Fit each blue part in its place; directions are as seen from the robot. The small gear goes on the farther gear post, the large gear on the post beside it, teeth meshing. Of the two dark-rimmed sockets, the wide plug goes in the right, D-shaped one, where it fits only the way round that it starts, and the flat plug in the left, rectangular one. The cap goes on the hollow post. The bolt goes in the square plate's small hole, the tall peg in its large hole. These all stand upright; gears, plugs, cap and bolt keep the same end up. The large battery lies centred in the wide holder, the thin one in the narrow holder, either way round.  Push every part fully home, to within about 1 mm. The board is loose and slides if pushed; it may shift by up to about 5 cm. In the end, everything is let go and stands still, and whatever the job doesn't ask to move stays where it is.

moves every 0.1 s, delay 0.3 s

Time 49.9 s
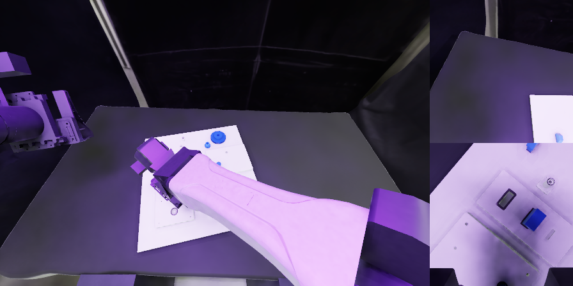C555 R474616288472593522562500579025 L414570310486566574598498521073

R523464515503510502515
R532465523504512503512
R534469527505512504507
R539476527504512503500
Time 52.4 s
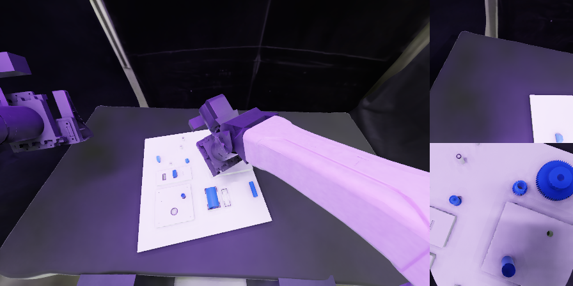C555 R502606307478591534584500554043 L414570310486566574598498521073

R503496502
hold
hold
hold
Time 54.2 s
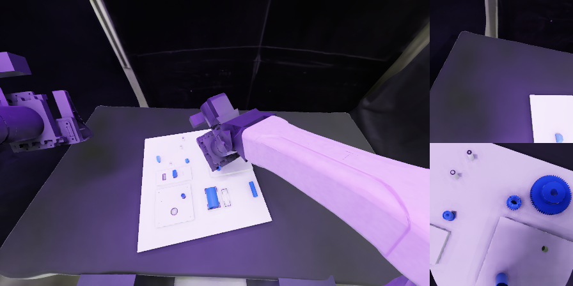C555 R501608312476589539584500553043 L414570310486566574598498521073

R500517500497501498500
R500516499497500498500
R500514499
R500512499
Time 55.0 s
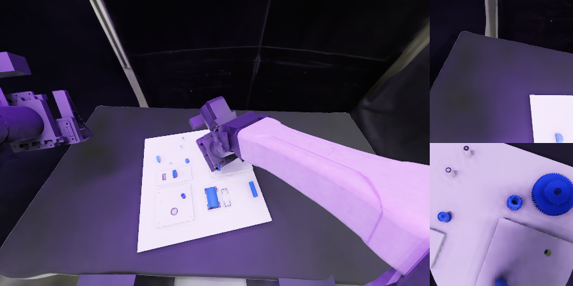C555 R501612313477590537585500553043 L414570310486566574598498521073

hold
hold
hold
hold
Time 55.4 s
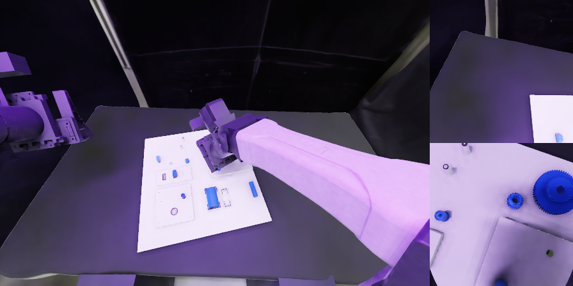C555 R501613313477590537585500553043 L414570310486566574598498521073

hold
R500500500500500500460
R500500500500500500460
R500500500500500500471
R500500500500500500487
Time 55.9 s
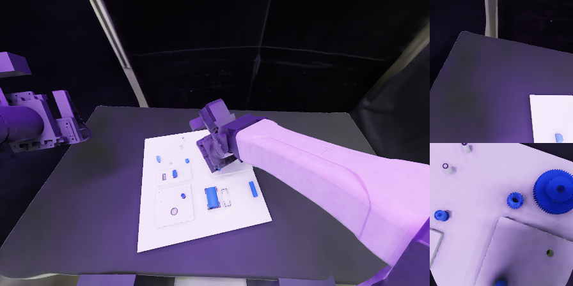C555 R501613313477590537585500553036 L414570310486566574598498521073

R500500500500500500487
R500500500500500500487
R500494500
R500489500
R500481500
R500473500
R495468496500499500490
R491466490500497500490
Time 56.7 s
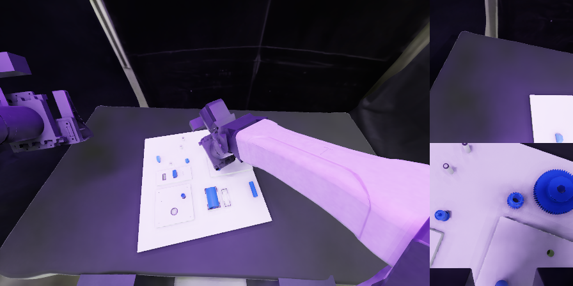C555 R501613313477590536584500553013 L414570310486566574598498521073

R481470480499493499490
R473474470499489499490
R472477470499489499490
R472480469499488499490
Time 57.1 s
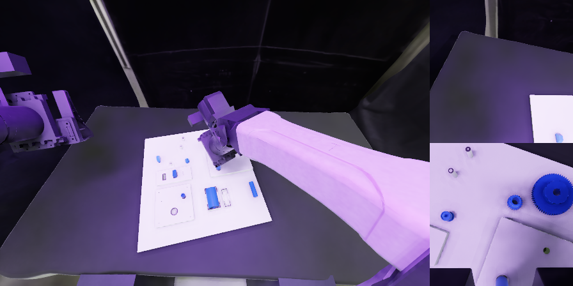C555 R500608312478591535584500554013 L414570310486566574598498521073

R472480470499489499490
R472481472500489500490
R469484469500488500490
R469487468499488499490
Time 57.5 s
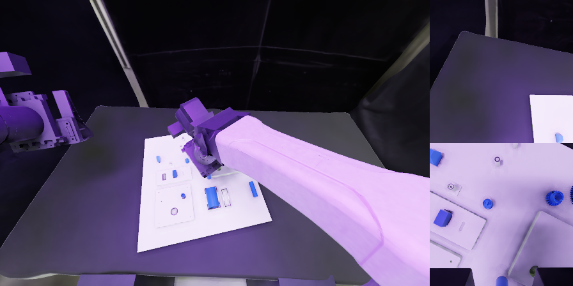C555 R491606302477593528576499565013 L414570310486566574598498521073

R471487471499489499490
R470489471498489499490
R471494471498489498490
R474497470497490497490
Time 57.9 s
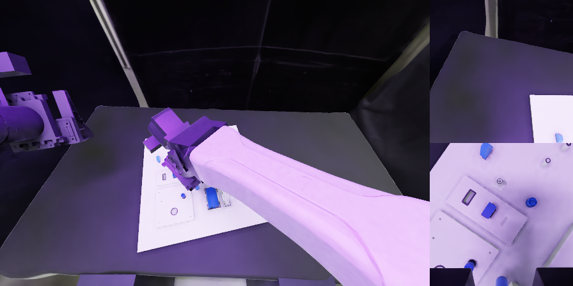C555 R482604293475594525568499574013 L414570310486566574598498521073

R482497478497493498490
R486499483498494498490
R488501487498496499490
R487503488499496499490
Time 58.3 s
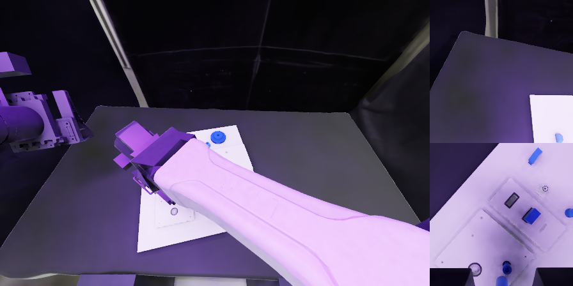C555 R472604283474595519557499582013 L414570310486566574598498521073

R486503487499496500490
R486501488499496501490
R489497493500497502490
R491499497
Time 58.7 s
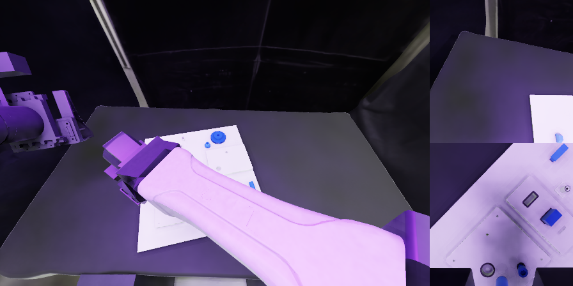C555 R470607280476596517554499584013 L414570310486566574598498521073

R492501498
R492504498
R494507497
R495508496
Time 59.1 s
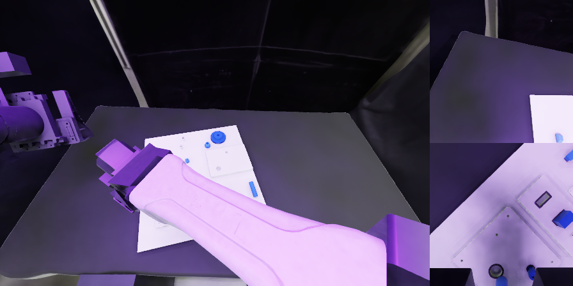C555 R469607279475596516553499585013 L414570310486566574598498521073

R496506496
R495502496
R496500496
R496500496
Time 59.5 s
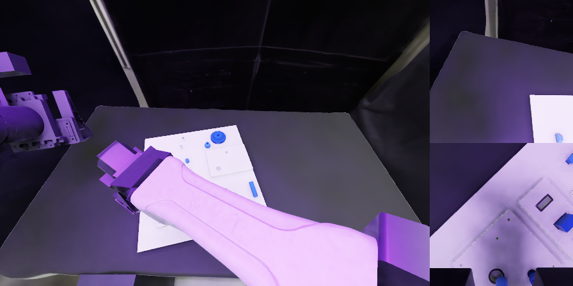C555 R468609279475595517553499585013 L414570310486566574598498521073

R496500496
R497500496
R498500498
hold
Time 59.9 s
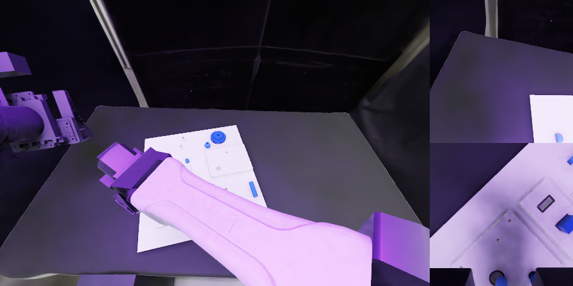C555 R468609279474595517552499585013 L414570310486566574598498521073

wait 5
R499499499
R499500499
hold
R499501499
R499502499
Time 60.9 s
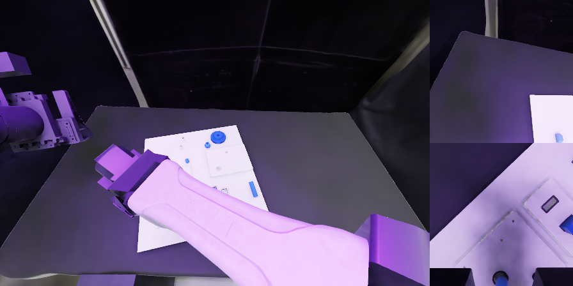C555 R467610278474595517552499585013 L414570310486566574598498521073

R499503498499500499490
R500504498
R500504498
R500502498
R500502498
R499503499
R498503500
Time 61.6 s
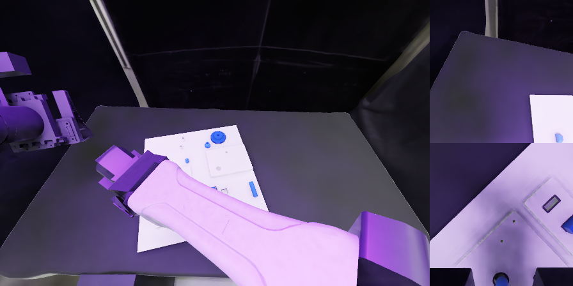C555 R467611278475595516553500585013 L414570310486566574598498521073

R497503500
R496504501
R496504501
R497504502
R498502501
R498500502
R499500501502500503490
R500500500504500506490
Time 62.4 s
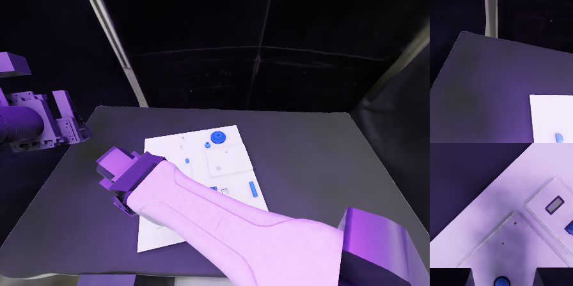C555 R467612278475596515552500585013 L414570310486566574598498521073

R501501499505500509490
R501501499506500510490
R502501499506500509490
R502502499505500508490
R501503499503500505490
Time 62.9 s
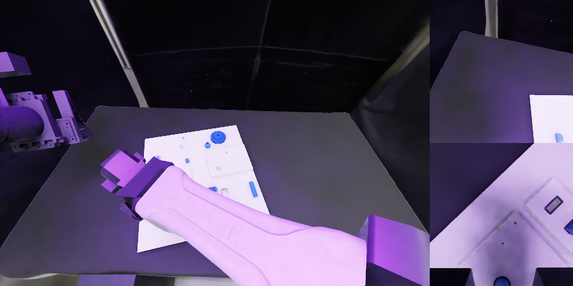C555 R467613278469593519553500585013 L414570310486566574598498521073

R501504500
R500504500
R501504500
R501504499
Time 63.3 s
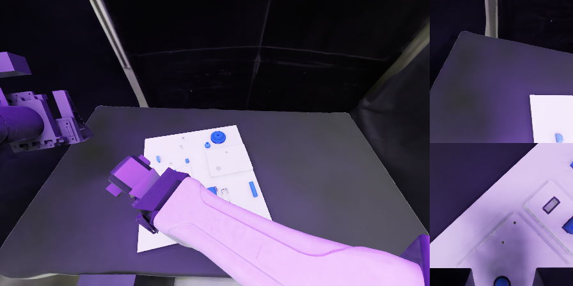C555 R468613278464591522553500585013 L414570310486566574598498521073

R501504499
R501504499
R501504499
R501504499
R501504499
R501501500501500500517
R500499500501500500517
R500498500501500500516
R501496499
R501491499
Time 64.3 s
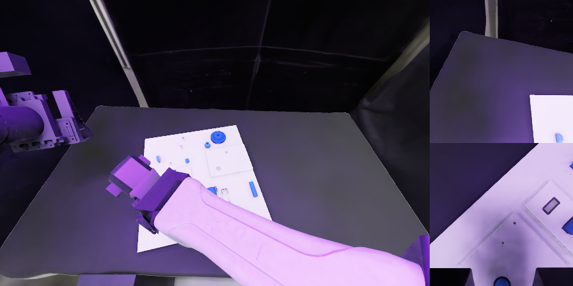C555 R467613278464590523553500585031 L414570310486566574598498521073

R501485500
R501478500
R500470500
R504465501501503501500
